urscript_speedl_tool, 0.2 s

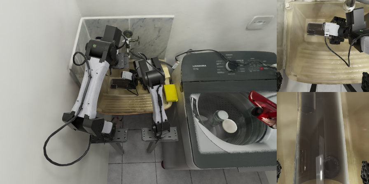R -60 976 610, -50 83 25, 9 -24 97, 94. L -107 577 455, -1 88 47, 100 0 3, 94. Camera 1088, 1 88 47, 100 -1 0

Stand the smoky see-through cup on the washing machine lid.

speedl(in_tool([-0.002, -0.001, 0.014, -0.01, 0.02, -0.02]), a=5) # right
rq_move(0) # right
speedl(in_tool([0.000, 0.000, 0.000, 0.00, 0.00, 0.00]), a=5) # left
rq_move(0) # left
